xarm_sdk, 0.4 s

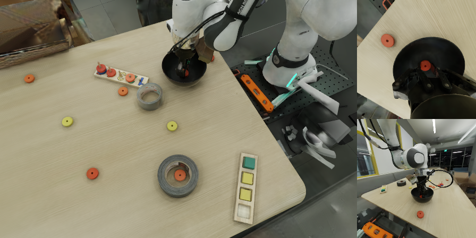R 382 -117 24, 0 0 -100, 65 76 0, 36. Camera 627 436 795, -17 -43 -89, -93 38 0
arm.set_servo_cartesian([381.8, -117.2, 24.1, 179.8, 0.2, 139.8])
arm.set_gripper_position(360)

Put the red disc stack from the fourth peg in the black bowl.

arm.set_servo_cartesian([381.1, -118.5, 23.6, 180.0, 0.0, 139.8])
arm.set_gripper_position(0)
